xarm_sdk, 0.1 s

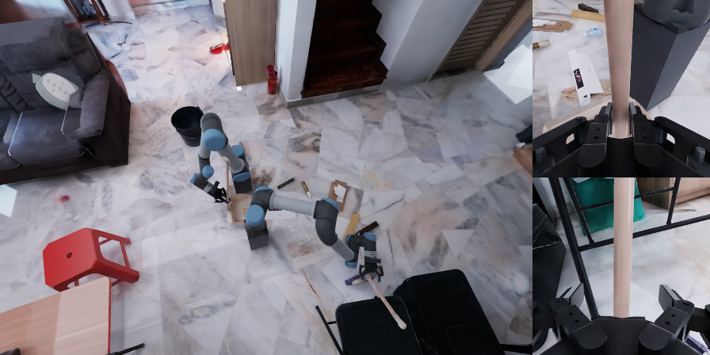R 627 -780 205, -27 -87 -42, -92 36 -17, 85. L -147 8 286, 64 -51 -58, -58 -81 7, 17. Camera -92 -812 1918, 14 49 -86, 96 -28 0
right.set_servo_cartesian([626.5, -780.0, 205.2, -157.9, -62.9, -131.6])
right.set_gripper_position(846)
left.set_servo_cartesian([-146.7, 7.6, 286.0, 172.7, -54.3, -29.6])
left.set_gripper_position(167)

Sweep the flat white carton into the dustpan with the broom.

right.set_servo_cartesian([626.4, -780.2, 206.0, -157.8, -62.9, -131.2])
right.set_gripper_position(446)
left.set_servo_cartesian([-146.8, 7.4, 286.0, 172.5, -54.3, -29.6])
left.set_gripper_position(0)
